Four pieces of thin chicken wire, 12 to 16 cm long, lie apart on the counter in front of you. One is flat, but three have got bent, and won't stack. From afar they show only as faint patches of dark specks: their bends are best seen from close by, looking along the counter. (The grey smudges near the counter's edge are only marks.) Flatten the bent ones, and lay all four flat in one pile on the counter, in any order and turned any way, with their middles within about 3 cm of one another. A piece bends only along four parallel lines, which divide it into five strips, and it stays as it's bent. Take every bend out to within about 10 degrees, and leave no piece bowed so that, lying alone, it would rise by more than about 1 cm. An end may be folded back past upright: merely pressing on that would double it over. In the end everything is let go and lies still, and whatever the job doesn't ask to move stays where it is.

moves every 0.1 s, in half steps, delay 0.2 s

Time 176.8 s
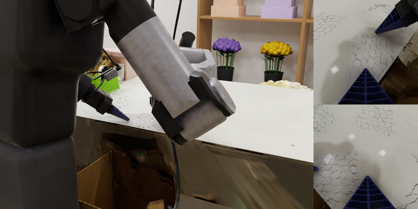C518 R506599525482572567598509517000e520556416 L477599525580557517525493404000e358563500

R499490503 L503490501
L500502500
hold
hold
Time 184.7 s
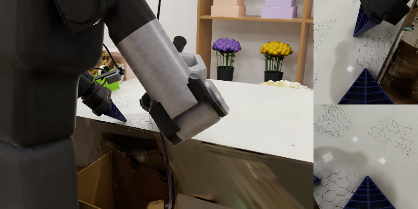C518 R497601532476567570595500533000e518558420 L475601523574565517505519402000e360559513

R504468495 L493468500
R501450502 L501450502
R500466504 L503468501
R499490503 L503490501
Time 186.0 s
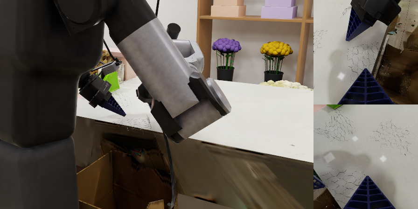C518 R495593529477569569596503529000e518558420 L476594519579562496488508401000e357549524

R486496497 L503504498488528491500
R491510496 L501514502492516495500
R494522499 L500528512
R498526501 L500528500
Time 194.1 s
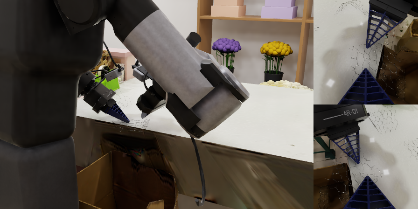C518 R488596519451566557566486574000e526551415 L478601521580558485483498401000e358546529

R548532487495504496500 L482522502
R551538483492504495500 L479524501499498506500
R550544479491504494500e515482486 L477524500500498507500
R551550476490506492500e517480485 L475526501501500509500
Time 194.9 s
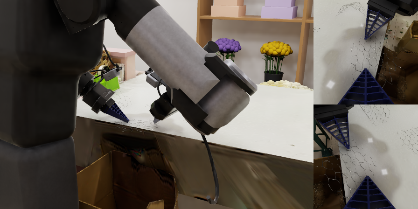C518 R497600518452565558567485573000e528548412 L477600521581557486483499401000e356546528

R510508482492502498500e517480497 L482506497500500507500
R510490482492500495500e524472497 L482488497498500508500
R505468490 L488468500
R500452500 L498452501
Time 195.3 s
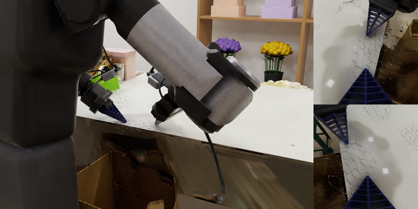C518 R499600516452567557568487572000e530546411 L475601521580558485484498401000e355545529

R501468502 L502468499
R498490501 L501490497
hold
hold
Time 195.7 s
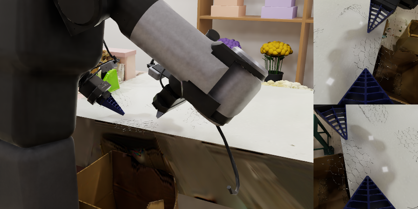C518 R499594515453568556567486573000e533543411 L474594521579559485484497401000e355542530

hold
R523496500499508503500 L529494501501500497500
R550492502499516506500 L558488502
R566492504500520507500 L572486503500500496500
R563492504500520507500 L571486505
R565492502500522507500 L569488505501502497500
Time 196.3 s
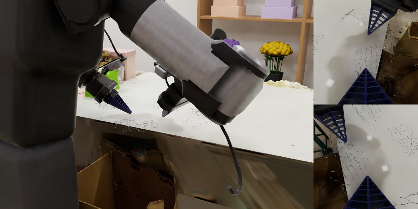C518 R505593516455567559572489568000e533542409 L482593521580558485484497401000e361546531

R540494501500514504500 L543490504
R540496501500512504500 L542492503
R555492502501518506500 L559490501499500498500
R569492502501522506500 L572484503
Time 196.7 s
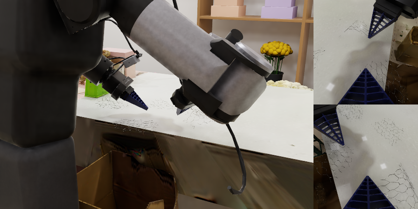C518 R515591516459565564580492559000e534540407 L493590522581557485483498402000e372549533

R543494502500514504500 L544494503501500497500
R539496502502514503500 L546492502
R546494502503518505500 L560490503501502497500
R554494500501520506500 L572482503
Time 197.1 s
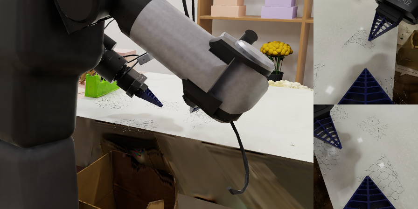C518 R525590517465563569587495549000e534539405 L505588523582555484483498402000e383551534

R536494501500512504500 L545490505
R526496500500512504500 L546496502499500498500e542504493
R529496501503518505500 L560502503498500497500e555504487
R531496500503518505500 L567496501
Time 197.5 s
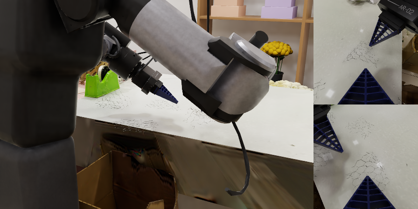C518 R533589517470561573592498539000e534539404 L517586523583554484482498402000e394551534

R519498500502512503500 L545498505
R514498501503510501500 L536502501501502497500
R509498499502510503500 L534506502
R507498500502510503500 L532506502
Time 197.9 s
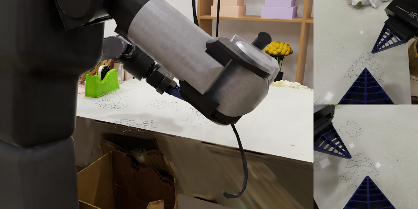C518 R538588517476559577596500529000e533539402 L528585524584552483482498402000e404550533

R508498502503508501500 L526504500
R503498501503506501500 L522504501
R503498501 L519502500
R503500501501504502500 L514502501
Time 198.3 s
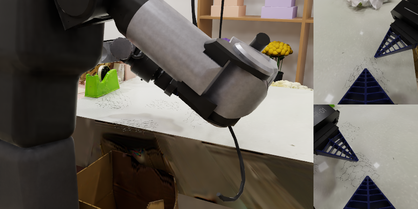C518 R540588517481558579597501523000e532540400 L533587524584552483481498402000e410549532

R504500502 L513502499499500498500
R503500501501504502500 L512502497
L511500498
R501498502503504501500 L512500500
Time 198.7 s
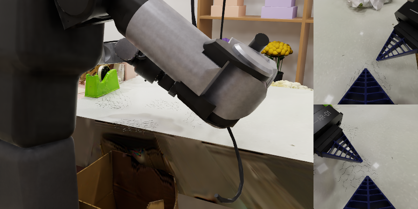C518 R541588517482557580598502521000e532540400 L536587524584551483481498402000e413549531

L509500499
L503500498
Le498492508
Le498492508
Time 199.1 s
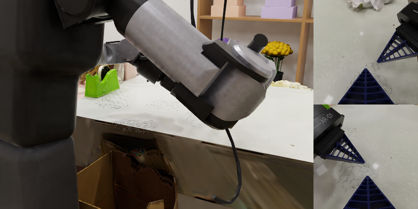C518 R541588517483557581598502519000e531540399 L538587524584551483481498402000e414548531

hold
hold
hold
hold
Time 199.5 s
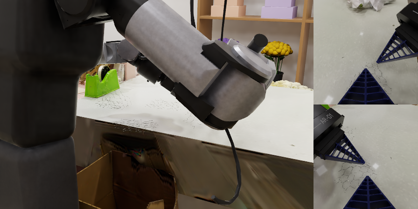C518 R541588517483556581598502519000e531541399 L538587524584551483481498402000e414547531

hold
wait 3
R501510502 L499508503
R501520502 L497518502
R500526500 L496524500
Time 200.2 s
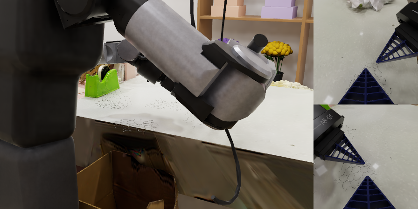C518 R541588517484556581598502519000e531541399 L538588524584551483481498402000e414547531

R500524500 L499526498
R501524497 L498524497
R502526496 L492526495
R501528497 L492526495
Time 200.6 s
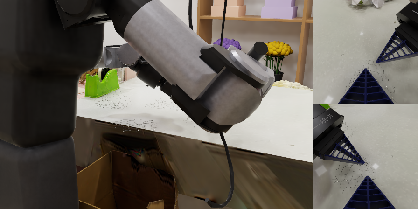C518 R541592518484556581598502519000e530543400 L538592525584551483481498402000e414548531

R499526498 L494526494
R500530496 L491534496
R502536492 L487542498e494502501
R501534490 L489542502e497500502
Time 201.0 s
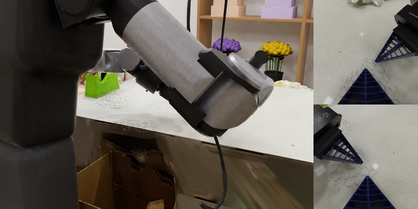C518 R541597518484556581598501519000e528545401 L537595524585550483481498402000e413550529

R500532488 L490544506
R500524488 L493528504
R499520487 L494518501
R499506487494500501500 L493504500
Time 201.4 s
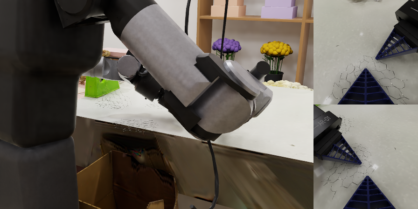C518 R541600517484554582598501519000e527547401 L537601524585549483481498402000e413550529

R499492487494500501500 L490492499
R498472489 L493472500
R501454497 L500454500
R502470499 L503466498
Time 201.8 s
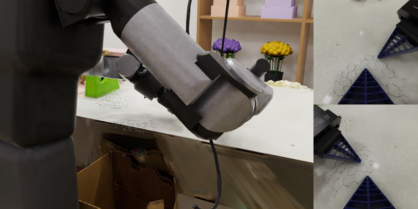C518 R541599516484556581598503518000e527545400 L535600524584551483482497402000e413550530

R502492499 L502488499
hold
hold
R475496508499502498500 L474498516500496500500
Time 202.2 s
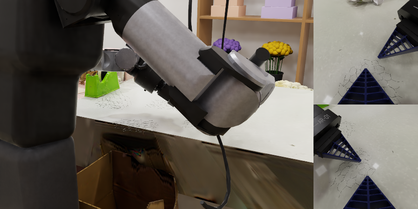C518 R541594516484556581598502518000e529543399 L536595524584551483481498402000e411549532

R450492519 L451494530500490500500
R431490526499500498500 L440496537499486503500
R431490528499502498500 L443492530497486502500
R429486529 L446492531497486502500
R431486528500500500500 L444494532499486503500
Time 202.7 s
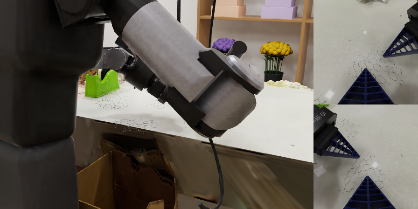C518 R532593520487558581599501515000e527545400 L526594531585552489489497401000e402550533

R431488528499502498500 L444494534498486501500
R429486529 L442494536497486502500
R455490518 L465498519498492501500
R457490517500502500500 L467494518498492501500
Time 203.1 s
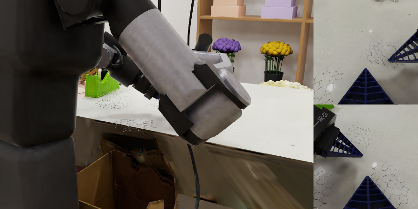C518 R519591525489558580599500513000e523551405 L514592538585553498500495400000e391552534

R446492523 L452494529498488501500
R426486529502500499500 L441494538499484503500e449506486
R458492516 L465498519498492501500e471508487
R454490517 L466496521497492499500
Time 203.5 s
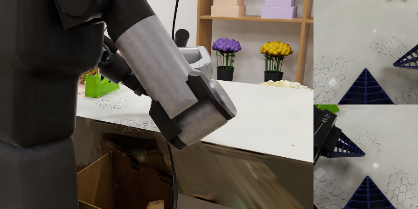C518 R508589530491559581599499511000e518557410 L505591544584554504508494401000e383552533

R446490523498504501500 L451494530497486502500
R427486531 L440494537498484504500
R455492518 L468496520498492501500
R457494517499500498500 L464498522498492501500
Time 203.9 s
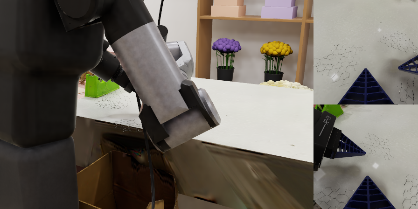C518 R498587534493559581600499509000e512561417 L496590550583555510517493402000e375552531

R445494522 L451494530498488501500
R426490529500500500500 L440494537498486501500
R458496516 L465496519498492501500
R456504516500502500500 L466496521497490499500
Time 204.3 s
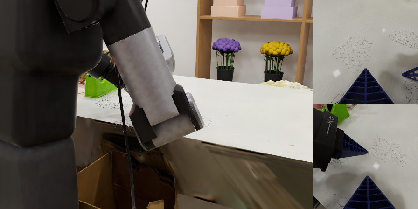C518 R488586539494559580600499508000e505565425 L487589556581556516525492403000e367550530

R448508522 L454494528496488500500
R434506522497500499500e487498543 L449496531497488502500
R460506515e510490536 L466496521498490501500
R466506514 L478498511498492501500
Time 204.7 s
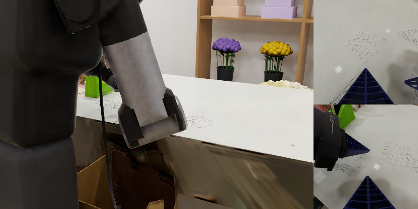C518 R477586543496559581600499506000e498567431 L478588562579557521532490406000e361548529

R472508512 L482498509498492501500
R470506512500502500500 L485498509500494500500
R477506509e514488527 L488500507500496500500
R480506505e528484527 L490500506498496501500
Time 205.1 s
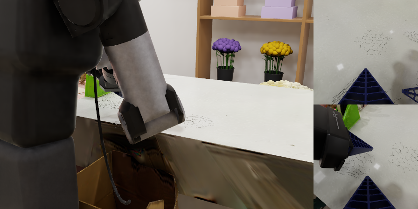C518 R471587546497559581600498505000e498566437 L473587564578558525538489408000e358547528

R489506505 L493500504498496501500
R488506503 L493500504e498508489
R489504505 L494500501499496498500
R489502505497500499500e519486523 L494500501
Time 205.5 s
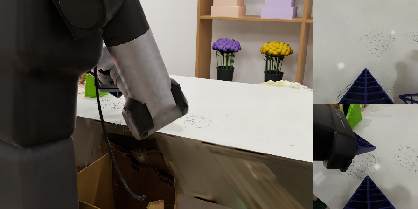C518 R467587547498559581600498505000e500564441 L472587566577558527540489409000e357547527

R490504504e524482528 L494502501
R495504503 L495500503500498500500
R497506499
hold
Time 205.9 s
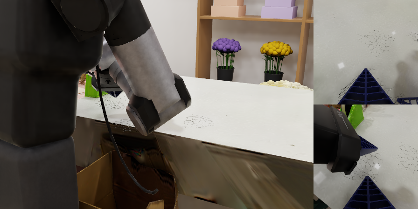C518 R465587548498560580600498504000e502562444 L471587566576558528542489410000e356548526

hold
hold
R499508503 L500512500
R499516503 L500522500
R498520501 L500526500
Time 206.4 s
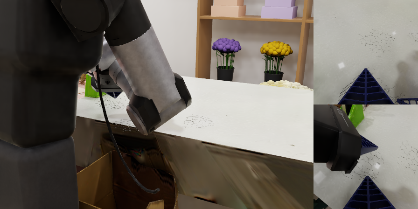C518 R465588548498560580600497505000e502562444 L470587567576558529542489410000e356548525

R499524498e515494502 L500524500
R499524494e520492502 L502526503
R498522492 L502528508
R494526487 L502532511
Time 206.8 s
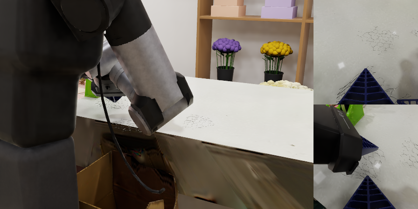C518 R464592549498560580600498504000e503562444 L471592567576558529542488410000e357550524

R497530483 L501536509
R500528484 L498536504
R501526486e511496495 L494530501
R500526488e515494498 L493528500
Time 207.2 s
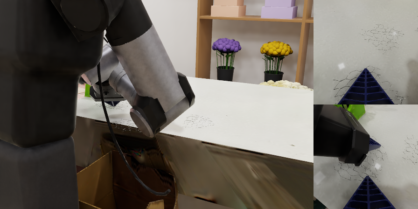C518 R463595547498559580600497505000e504562442 L472597569577557529542489410000e358551523

R500524488 L490528499
R499530487 L493526497
R499538487 L494530494
R500528488 L491530494497500507500
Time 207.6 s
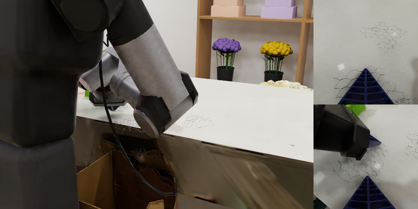C518 R463599545498559581600497505000e505562441 L472599570578556529542489410000e358552523

R500520488 L489528493495500508500
R500504488 L487512494495500508500
R500486488e513490513 L486496492495498508500
R500468493e516486518 L488478496499498506500
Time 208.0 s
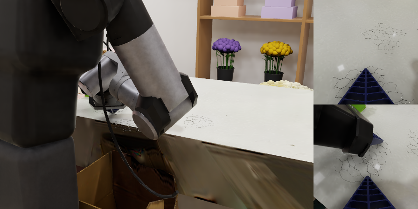C518 R463600545498558581600497505000e505562440 L472599569578555529542489410000e359552523

R500452500 L496458500
R500468500 L501468502
R498488501 L503488501
hold
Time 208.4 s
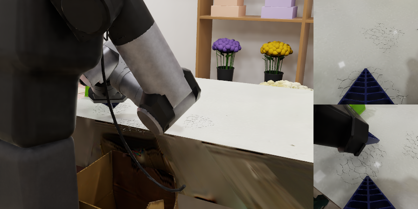C518 R463595544498560580600497504000e507560443 L470595569576558529543489411000e357550524

hold
R501502513497486499500 L489496509509510499500
R502504527494470499500 L478492518518520498500
R515502540496466498500 L465494531522520498500
R514504545496466498500 L463496532521520496500
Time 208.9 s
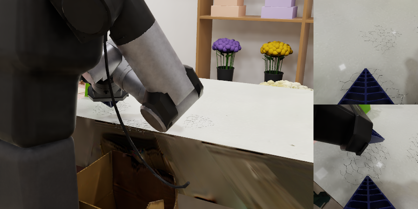C518 R461595545491562578599498513000e510558444 L470593570578556528538493408000e355547526

R513512529498482497500 L475512520511510498500
R512520512 L489524509
R500526500 L501524497
R499526498 L502522499
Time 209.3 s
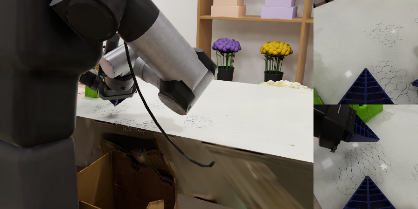C518 R464597552478564574595497531000e518551449 L464594575582552525528503404000e350538529

R498522497 L499524503
R498520492 L495526508
R498518489 L493530507
R502518487 L493532504
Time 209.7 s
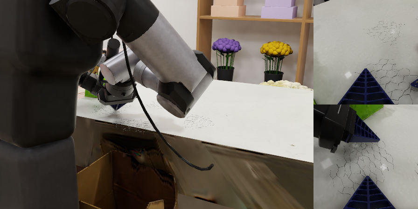C518 R464600552478563575595496531000e517552448 L464597575583550525528503404000e351540529

R501520483 L497528499
R502522480 L497524495
R500522481 L494520494
R500522484 L492520495
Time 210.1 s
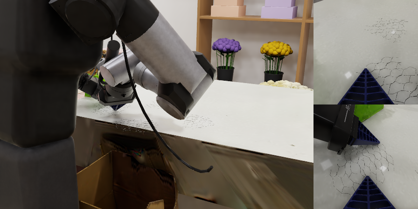C518 R463600552478562575595496531000e517553447 L465600576583550526528503404000e352540530

R500506484494500501500 L491506496
R500492484494500501500 L491490496
R501472490 L492472498
R502454499 L498454501
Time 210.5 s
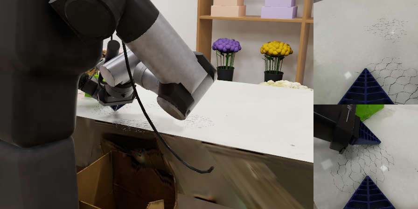C518 R463600550478563574595497531000e517553447 L465600575582551525528503404000e352540530

R501466502e499500503 L500468500
R501490502e493506497 L500490500
hold
hold
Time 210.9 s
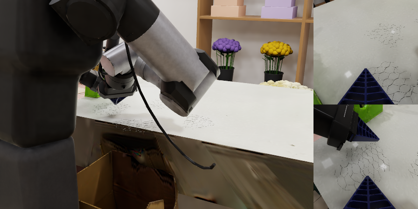C518 R464594549478564574595497531000e518551448 L464594575582551525528503404000e350538530

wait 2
R511500477494508499514 L493500476497500507514
R526500454491514496505 L486500450496498512506
R531496443489516497500 L490496445497498514500
R536496440487520498500 L492494453495496515500
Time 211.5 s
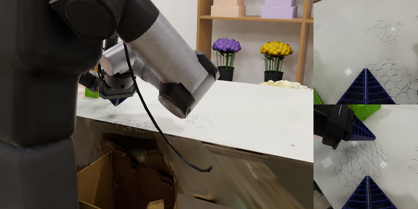C518 R465594546481566573596497527005e518552446 L462595572580555525528503404006e349539529

R531496448489516497505 L494492464497496514500
R529496447489518497506 L494494464495498515505
R534496441487522498506e496512479 L494496464492498517505
R525496457490514499505 L500492474496498512500
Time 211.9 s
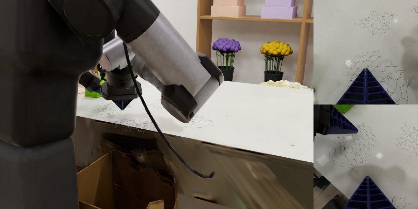C518 R472594534492573568599498514002e519553442 L460594563572565525531503405003e349542526

R522498463488516500505 L499494475497498514500
R523498460487522501505 L497498472493496516500
R511496472491516501500 L502494480496498512500
R510498478489514502500 L501496483496498512505
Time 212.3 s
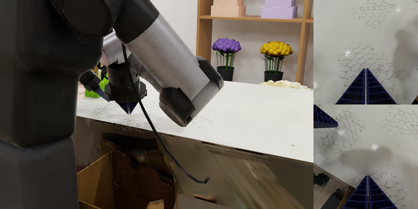C518 R478594524502579561600498500005e519555440 L458594557562575524534502406005e352542528

R512498478488518503500 L498498482494498513505
R511496484490516504500 L501498483493498511500
R508500486490514504500e511484522 L502498487494498513500
R509500488491516501500e516478526 L502500487494498513500
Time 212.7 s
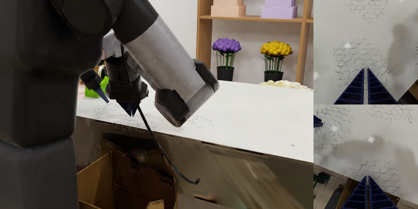C518 R481594519507584553599499488006e517555442 L457594554554581522536502407009e357543532

R513500490492512498500 L501500490495498510500
R506502491492510502500 L501500490495498508500
R502500496497506502500 L501498494
R503504498494510501505e517474525 L502504496495498508505
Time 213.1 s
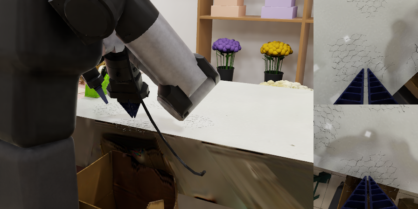C518 R482595516511588547598499478006e518553446 L457595551546587520538501407009e363543535

R502508496489518505505e516468534 L501508497492496514505
R510506501489516502500 L502506496492496514500
R504504500496508500500 L502502499497498507500
Re504492507
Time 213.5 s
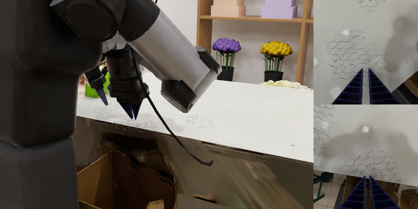C518 R483596515513591540595500469010e519549450 L456596551539591517540500408013e368543537

Re506492506
hold
hold
hold
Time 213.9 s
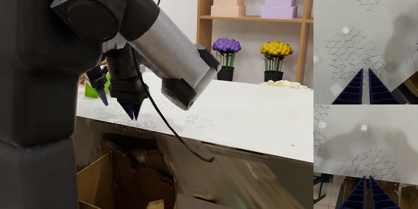C518 R483596515514591538594500466011e519549451 L456596550537591516540500409013e370543538

R500512500 L500514500
R500526500 L500528500
R503528498e517484501 L496530498
R503522498e521476508 L498522497
R506514501 L499514498
